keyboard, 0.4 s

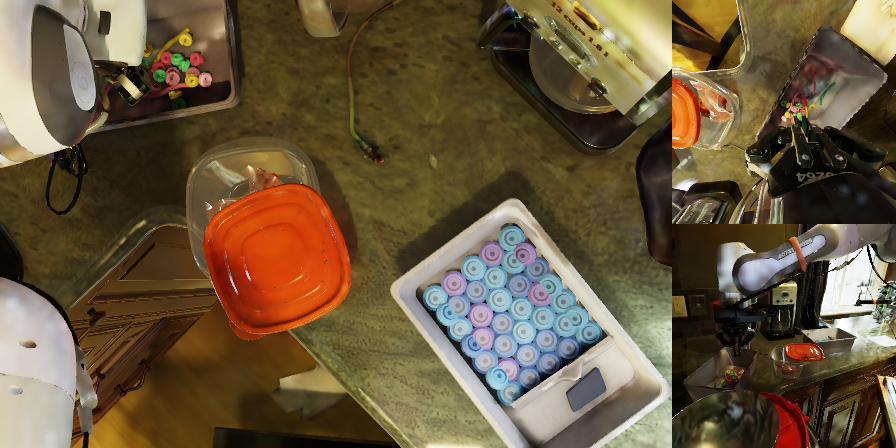R -370 876 229, 0 100 3, -63 -2 78, 13. Camera 999, -15 99 5, 99 16 0

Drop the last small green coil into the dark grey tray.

> a8 f27 w4 x13
